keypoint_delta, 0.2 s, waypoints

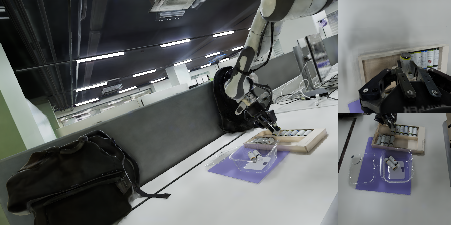R 453 321 871, 28 90 -32, 36 -41 -84, 22. Camera 362, -2 5 100, 93 37 0

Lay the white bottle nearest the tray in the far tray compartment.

R501504506506491480490509516
